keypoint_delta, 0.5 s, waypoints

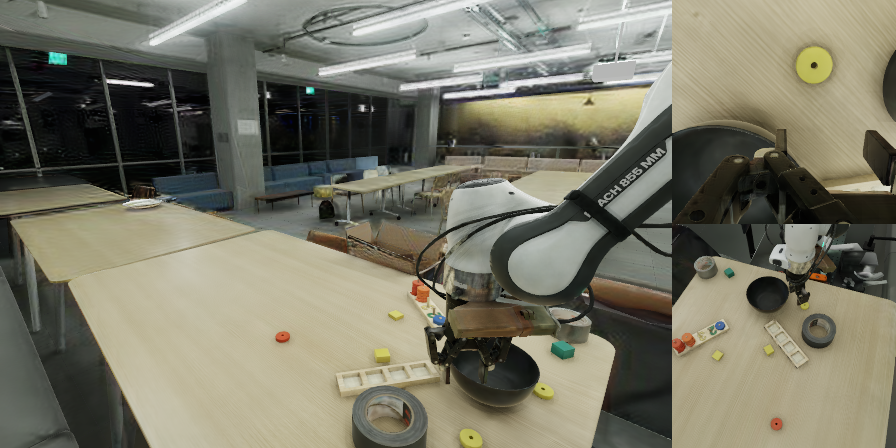R 221 415 484, 3 100 -1, -100 3 1, 56. Camera 508, 0 26 96, 100 1 0

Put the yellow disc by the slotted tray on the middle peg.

R506547452488503499497499504
